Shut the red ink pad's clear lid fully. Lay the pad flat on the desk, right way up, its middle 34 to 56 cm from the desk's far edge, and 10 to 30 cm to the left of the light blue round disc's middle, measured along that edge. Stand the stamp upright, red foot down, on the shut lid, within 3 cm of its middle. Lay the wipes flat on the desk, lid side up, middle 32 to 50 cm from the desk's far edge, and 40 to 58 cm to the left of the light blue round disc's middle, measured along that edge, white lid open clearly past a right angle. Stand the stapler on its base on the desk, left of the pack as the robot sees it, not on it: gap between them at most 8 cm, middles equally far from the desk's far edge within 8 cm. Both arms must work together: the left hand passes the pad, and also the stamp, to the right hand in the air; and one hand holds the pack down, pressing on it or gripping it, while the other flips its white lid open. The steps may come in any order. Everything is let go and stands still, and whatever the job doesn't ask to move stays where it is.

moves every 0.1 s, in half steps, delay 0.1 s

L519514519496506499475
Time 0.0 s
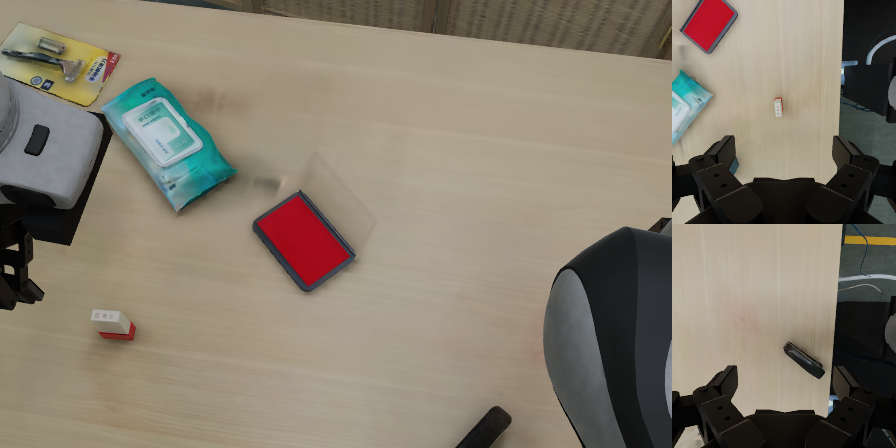C564 R566649293502600500486500401080e545564177 L442648316499600501480501402080e422563200

L536528539490510498475
L555542556485516494476
L553542556483516495491
L561550565481516493500
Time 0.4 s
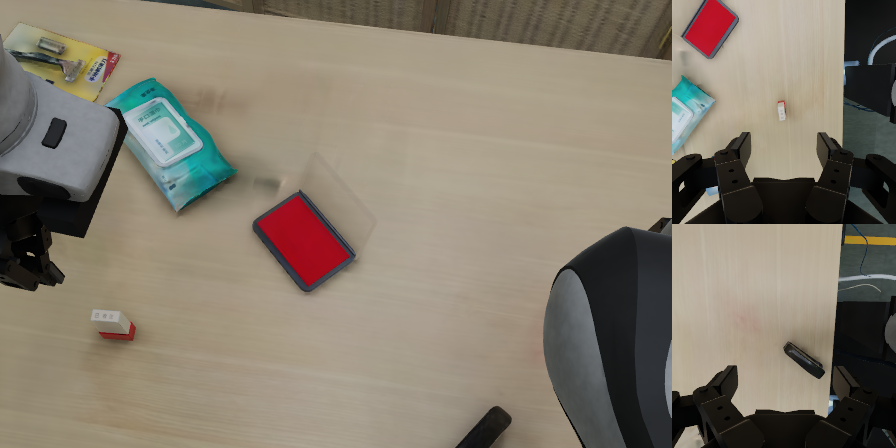C564 R566649293502600500486500401080e545564177 L446650320499600499476499403055e423561206

L564552571479518493500
L568554574478520491500
L559546564483516493500
L561548565483516493500
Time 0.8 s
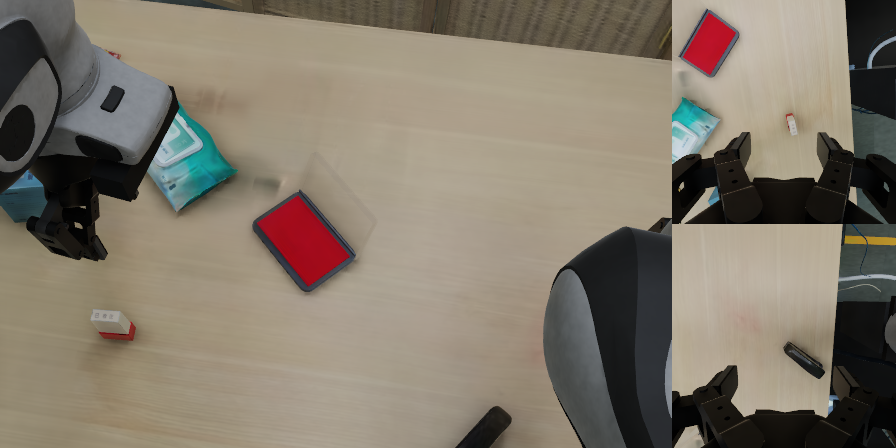C564 R566649293502600500486500401080e545564177 L454656328501600491468492405055e426557222

L563548567482518491500
L568550570480520491500
L558544560483516493500
L560546561481516493500
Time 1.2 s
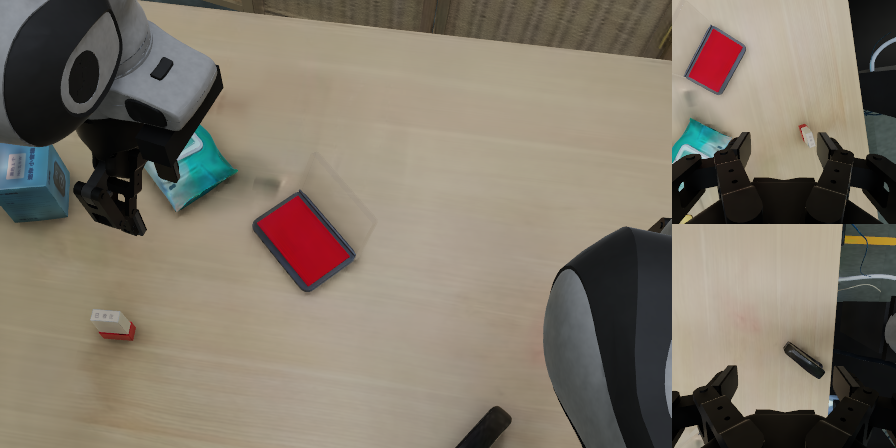C564 R566649293502600500486500401080e545564177 L461662337502599485461487409055e430556238

L564548561480518491500
L569548564478520491500
L559542552481516493500
L561544553479516493500
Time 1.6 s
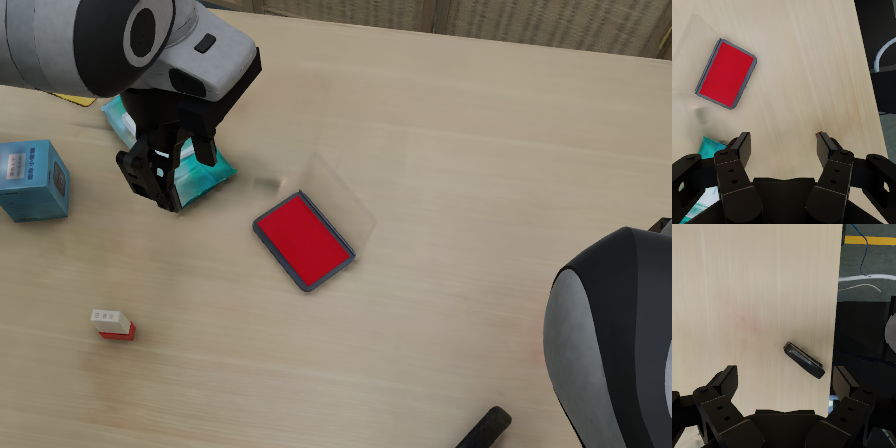C564 R566649293502600500486500401080e545564177 L468668345503598478454482413055e434559253

L564546557478518491500
L570548562476520490500
L559542554480516491500
L561546555478516491500
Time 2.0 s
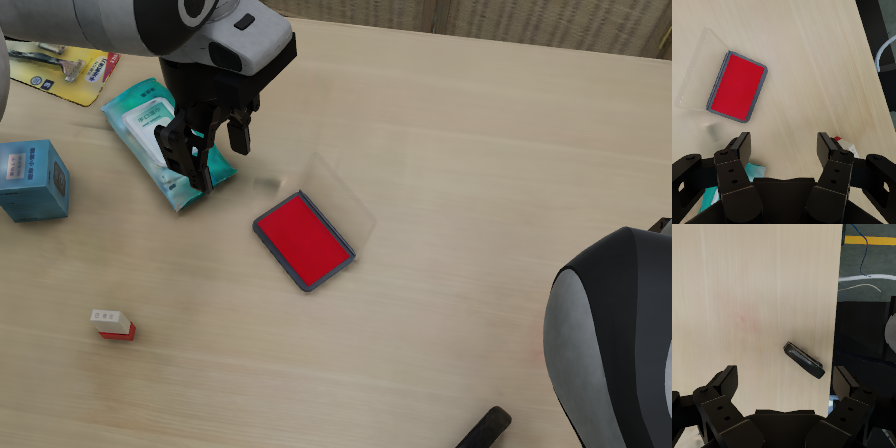C564 R566649293502600500486500401080e545564177 L476673353503596471447477418055e439564266

L564548557478516491500
L570548562478518491500
L561542553480516491500
L564544557480516491500
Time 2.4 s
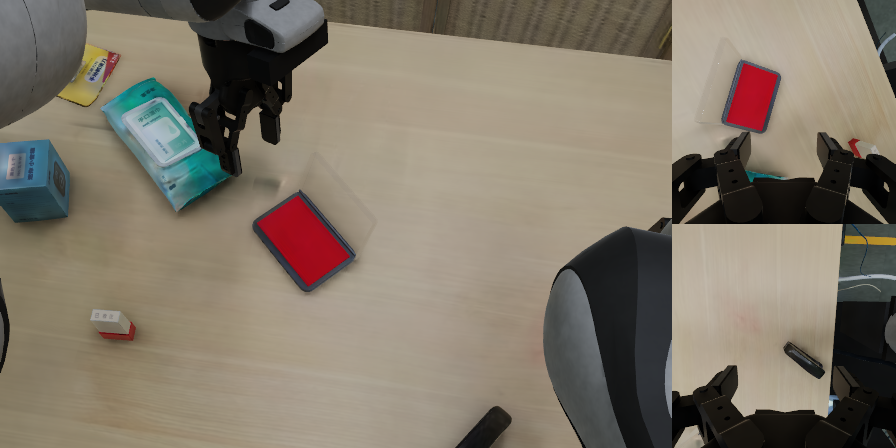C564 R566649293502600500486500401080e545564177 L483679360502593464441472424055e444572279

L566546559478518491500
L568548562478518491500
L561542555482516491500
L557542554482514491500
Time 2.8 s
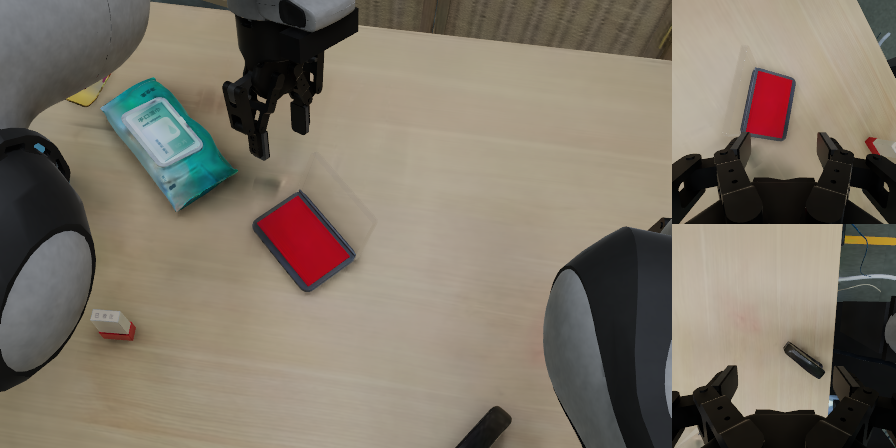C564 R566649293502600500486500401080e545564177 L490684368501590457435468431055e448583290

L550538547485514492500
L543532542485512492500
L538528537487512492500
L533524531489510494500
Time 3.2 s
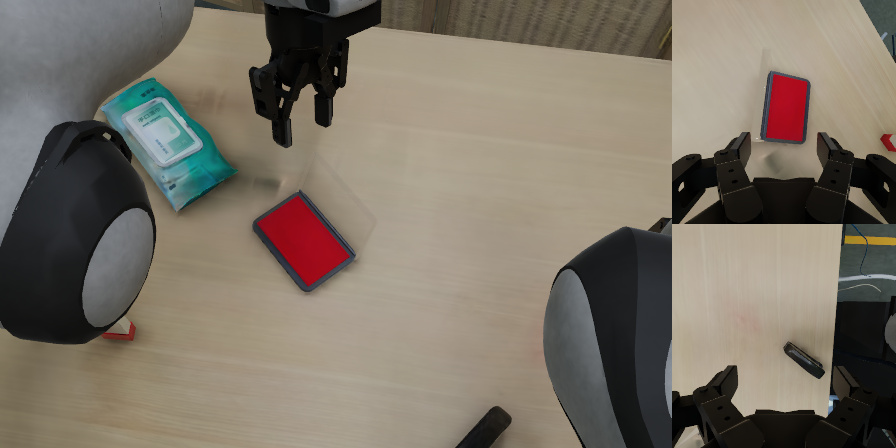C564 R566649293502600500486500401080e545564177 L496688373501588452431465436055e452595299

L528520526491508493500
L525518520493508495500
L523516517493508495500
L523516515493508495500
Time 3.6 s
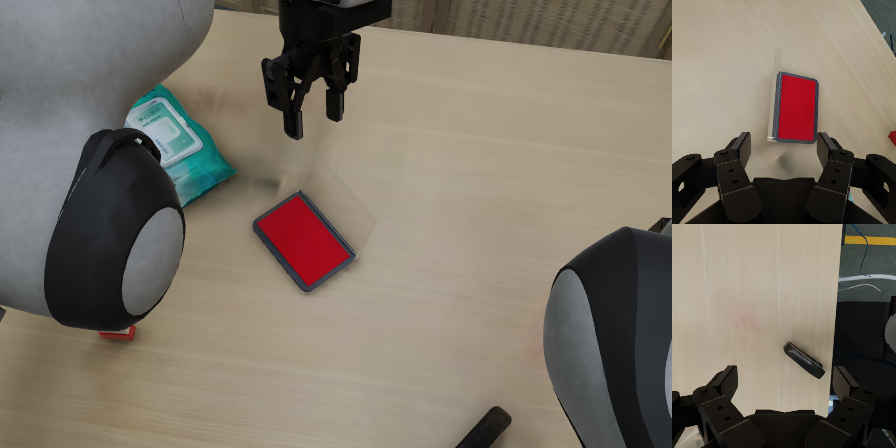C564 R566649293502600500486500401080e545564177 L499690376501586450429465439055e454604303

L521516515493508495500
L518516513493506495500
L513516508495506497500
L509514505495504497500
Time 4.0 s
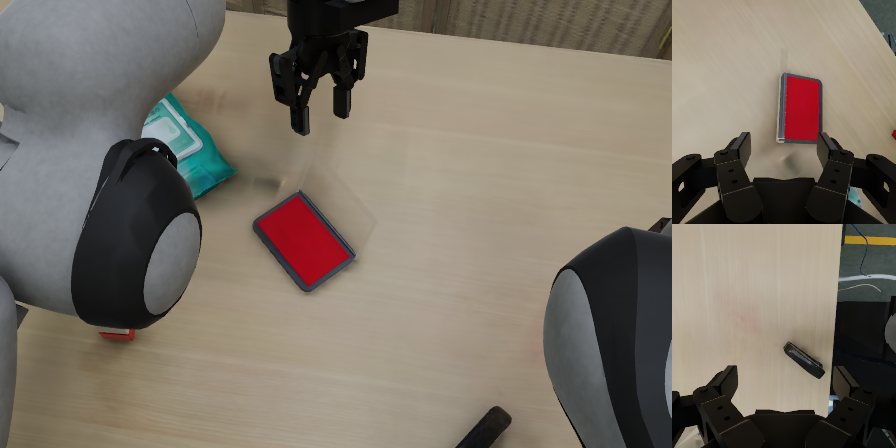C564 R566649293502600500486500401080e545564177 L500691378500586448428464440055e455609305

L508510501495504497500
L506506499495504497500
L506504499495504497500
L506506499
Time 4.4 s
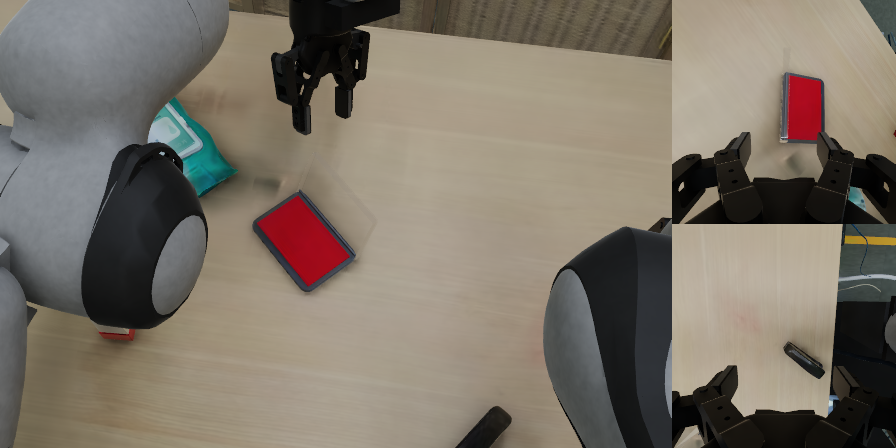C564 R566649293502600500486500401080e545564177 L501691378500585448428464441055e455612306

L504506499
L502506500
hold
hold
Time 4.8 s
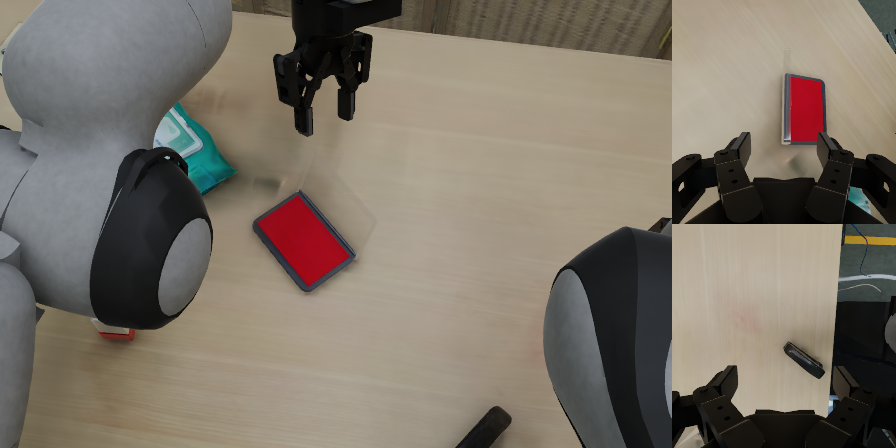C564 R566649293502600500486500401080e545564177 L501693378500585447427464442055e456614306

L500496500
L500496500
hold
hold
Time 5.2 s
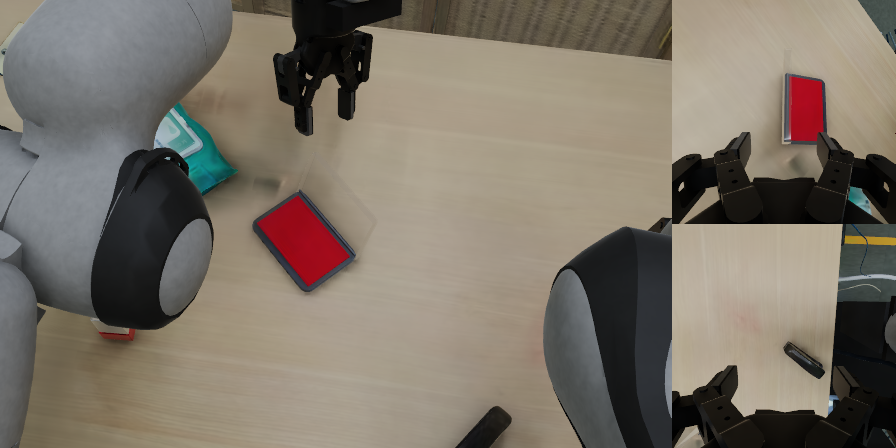C564 R566649293502600500486500401080e545564177 L501692379500585447426464443055e456615307

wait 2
L500520486
L498542474
L498540474
L497546468502502500500
L497538466
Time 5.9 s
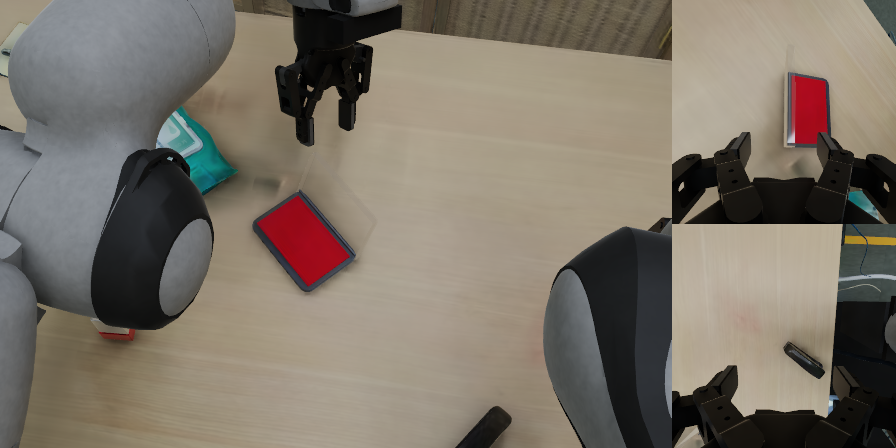C564 R566649293502600500486500401080e545564177 L502699377500584446426463443055e456614306

L495532466
L493516471
L492512473
L492510475
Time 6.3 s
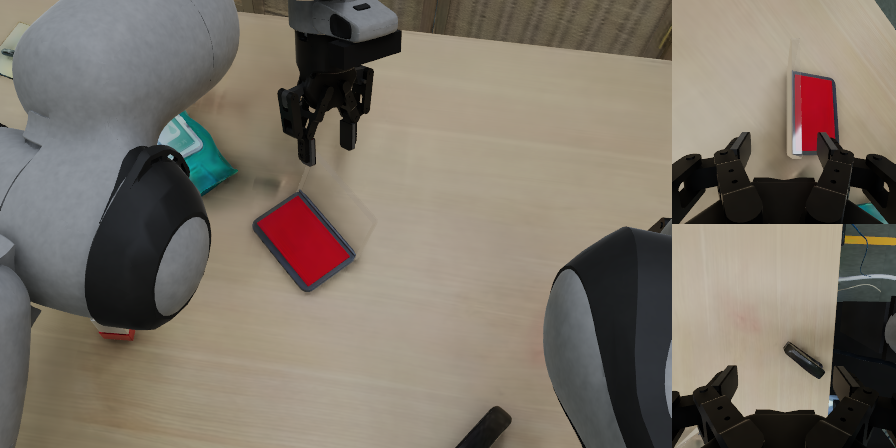C564 R566649293502600500486500401080e545564177 L502704374500584446426464443055e456612306

L492512477
L494512477
L495512479
L495512479
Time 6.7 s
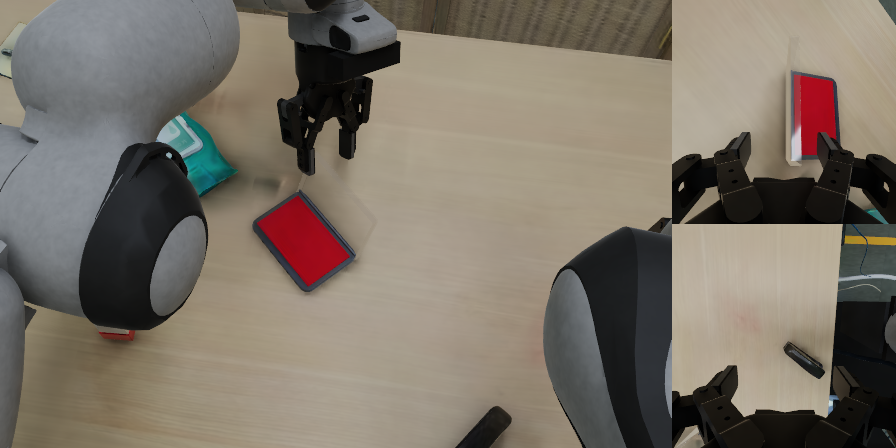C564 R566649293502600500486500401080e545564177 L502707372500584446426463443055e455610305

L495512479
L493506483
L494502485
L494496489
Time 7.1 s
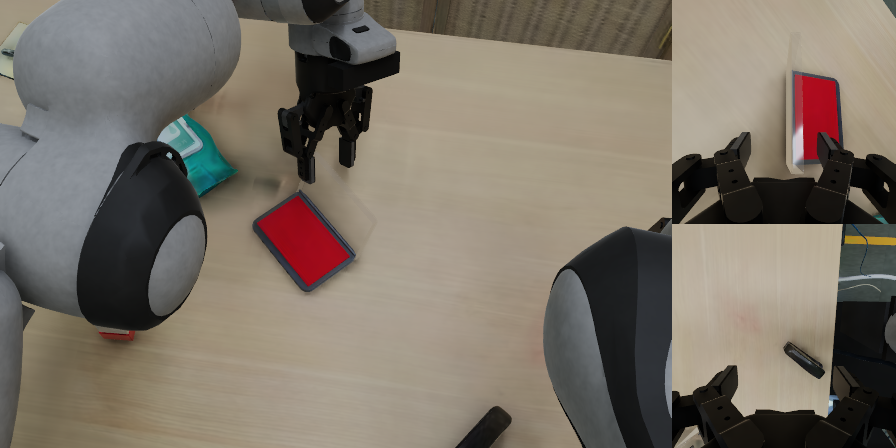C564 R566649293502600500486500401080e545564177 L502709371500584445426463444055e455610305

L494494489
L495494491
L495494491
L494496487
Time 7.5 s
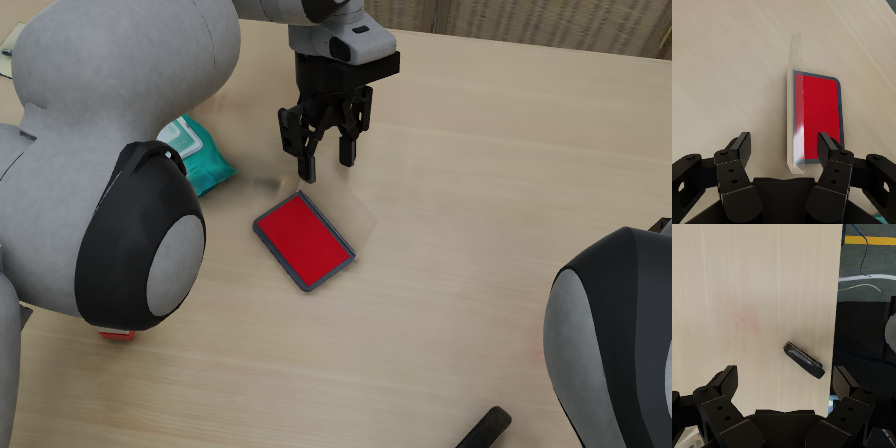C564 R566649293502600500486500401080e545564177 L502708371501585447426465443055e455608304

L491502481
L491510481
L492516485
L495514493
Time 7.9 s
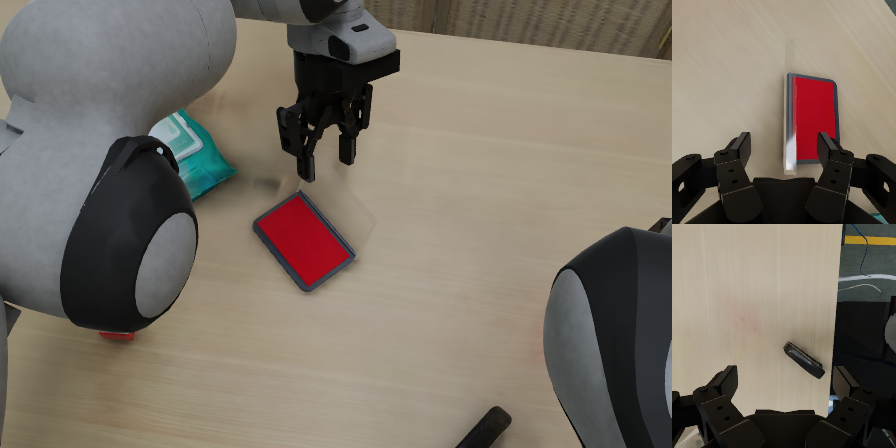C564 R566649293502600500486500401080e545564177 L501707369500585447426465443055e455605303

L496510501
L499502504
L503500506
L505500505
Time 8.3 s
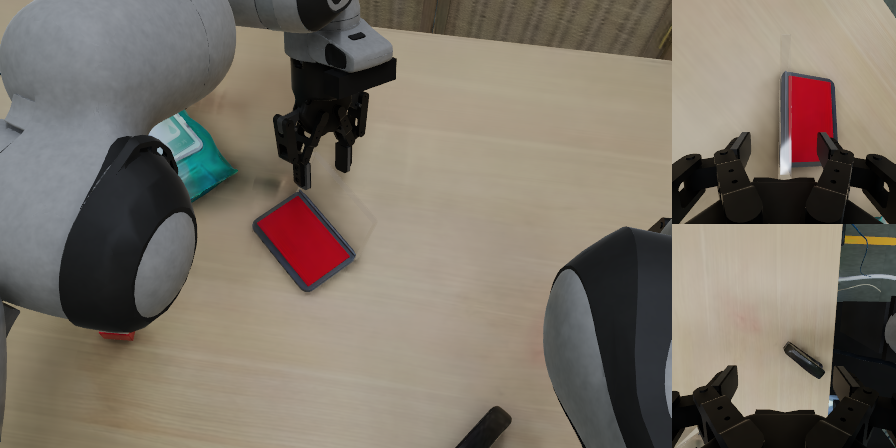C564 R566649293502600500486500401080e545564177 L500708369500585447426464443055e455605303

L505500505
L505500505
L503500506
L503500506
L501500506
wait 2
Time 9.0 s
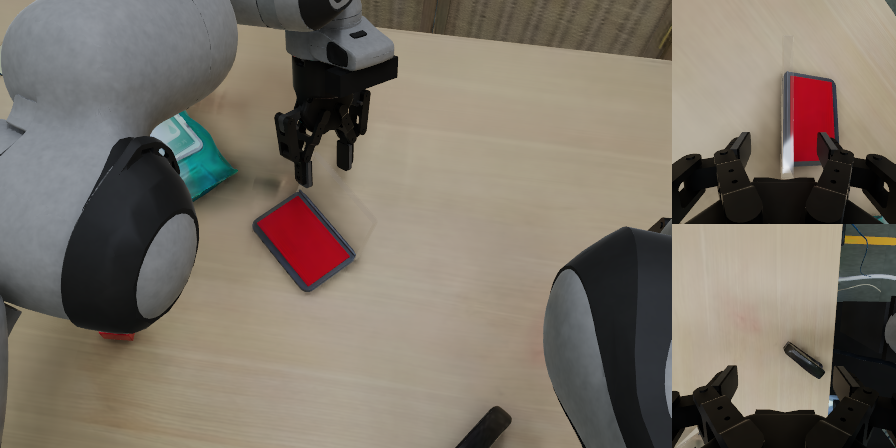C564 R566649293502600500486500401080e545564177 L501708369500585448426465443055e455605303

hold
L502504498
L502504498
hold
hold
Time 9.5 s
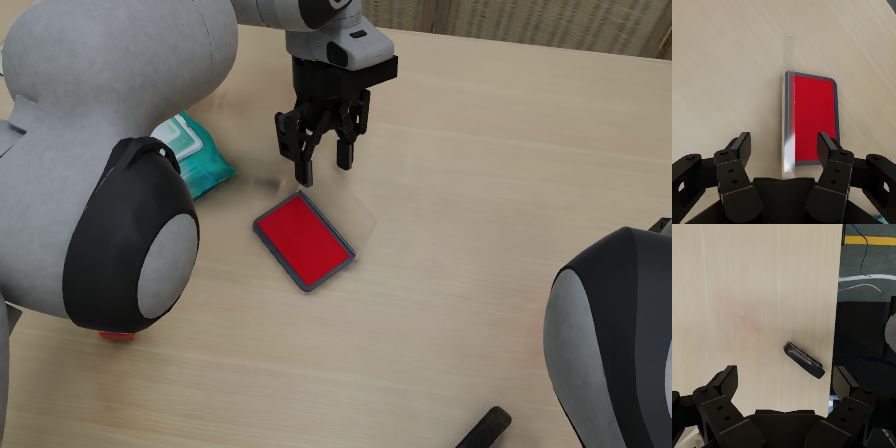C564 R566649293502600500486500401080e545564177 L501708369500585447426465443055e455606303

hold
hold
hold
hold
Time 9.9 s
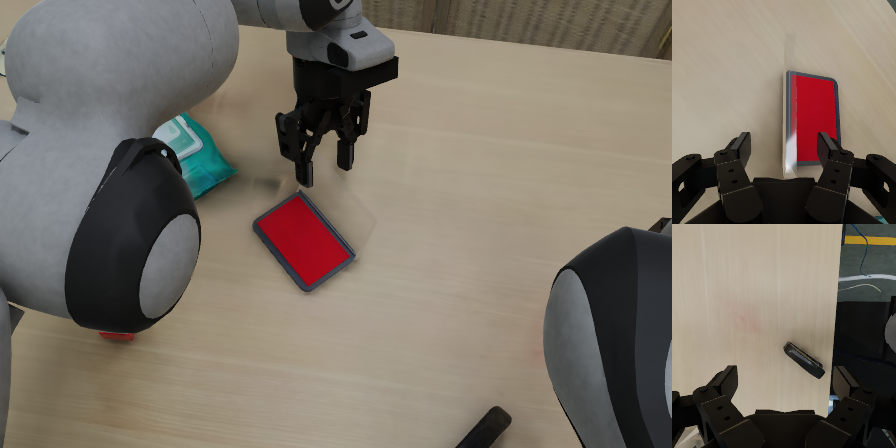C564 R566649293502600500486500401080e545564177 L501708369500585447426465443055e455606303

L500498498498502500460
L500500500498502500460
L500500500500502500460
L500502502500500500460
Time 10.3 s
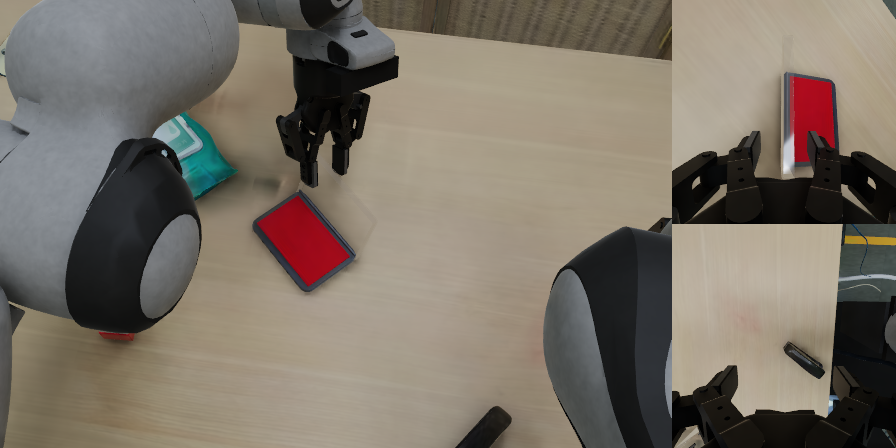C564 R566649293502600500486500401080e545564177 L501708369500585447426464443026e455606304

L498502500500500500474
L498502502500500500487
L498500502500500500495
L498498502502500500495
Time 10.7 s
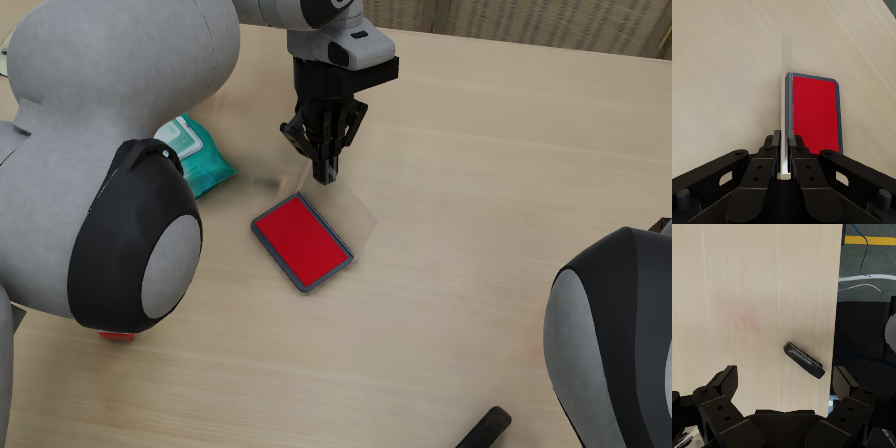C564 R566649293502600500486500401080e545564177 L501708369500584446426464444005e455607304

L498498500500500500495
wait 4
L498468500
L498438500
L498414498
L501396496
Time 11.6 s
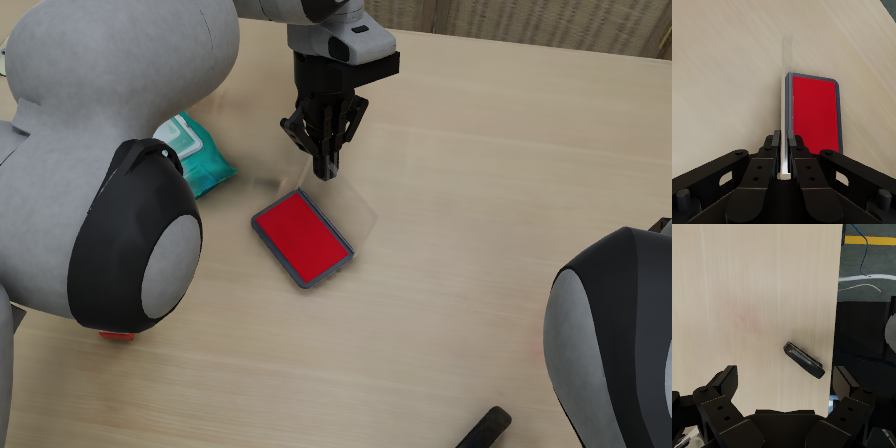C564 R566649293502600500486500401080e545564177 L501704370500584446425464444005e455605303

L503388491
L506390489
R494506529497500505475 L514416486500490502495
R487512557493502507475 L524440482500480502495
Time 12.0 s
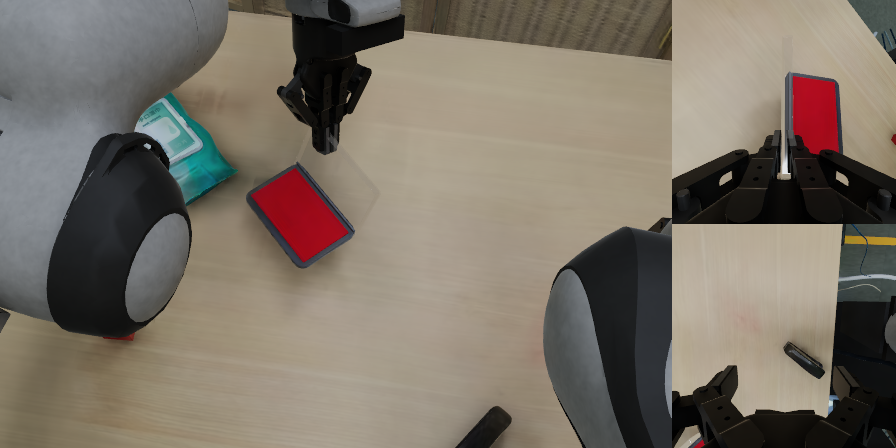C564 R566649293502600500486500401080e546563178 L501689371499585447424465445005e454601301

R481520584490502512475 L531460479498474502495
R480522582488502512488 L527476476496476503495
R478530592486502512500 L528484473496474503495
R477532601484504513500 L532486473498468502495
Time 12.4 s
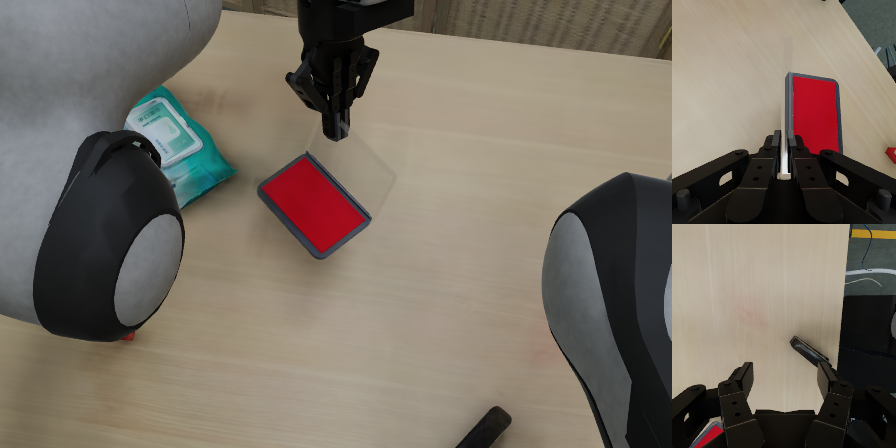C564 R564650302498600497485496401055e548560188 L505684370504585447430465438005e454598300

R475530609484504515500 L536486472498464502495
R478526591488504512500 L529488475500470502495
R478526592488504512500 L530488473500470502495
R476526593486504512500 L534490472500468502495
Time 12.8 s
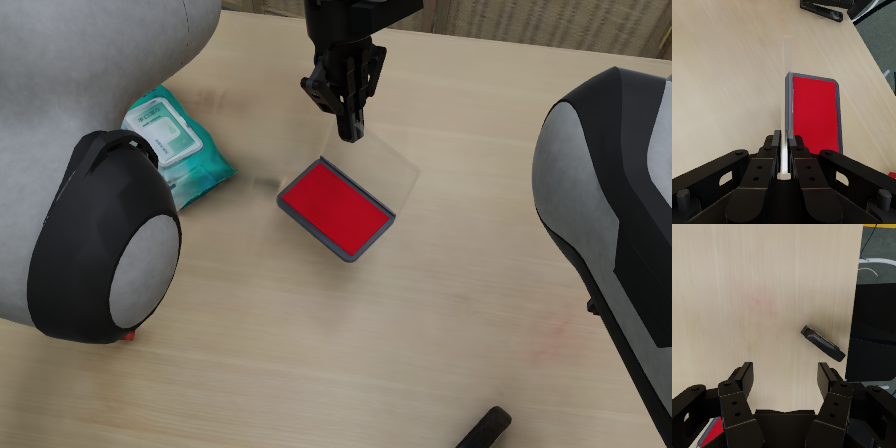C564 R562653314493599491485490402055e550556205 L510684369511585448438465430005e454597299

R473524599486506514500 L540490470500464502495
R476520581486504512500 L532492471501470504495
R477522585484504513500 L532492469501468504495
R475524589484504513500 L536492468501466504495
